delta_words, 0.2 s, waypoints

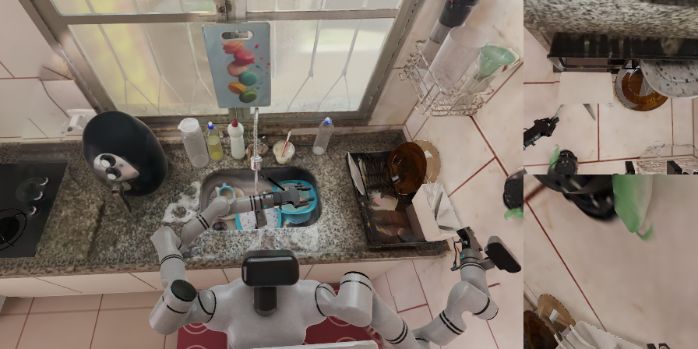R 695 898 336, 51 45 74, 65 36 -67, 8. L 176 923 488, 98 0 19, -19 1 98, 40. Camera 1150, 0 85 53, 100 0 0

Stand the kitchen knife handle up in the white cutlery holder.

R right 4 down 15 away 5 cw 1 tipleft 2 close 8 L right 0 tipaway 0 close 1
